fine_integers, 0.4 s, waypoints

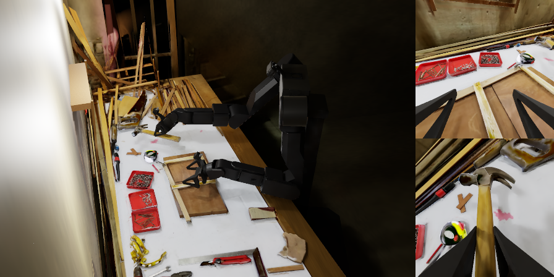R 668 -100 86, 67 2 -74, -20 -96 -21, 29. L 442 229 95, 94 0 -35, 0 -100 2, 99. Camera 153 1562 1228, 12 -82 -56, -99 -14 0
66808,-9979,8583,-27954,3977,-10703,2940,44249,22886,9504,25752,207,17803,9927

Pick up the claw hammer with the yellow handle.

67005,-9950,9183,-27886,3994,-10920,0,44250,22886,9509,25750,207,17806,9914
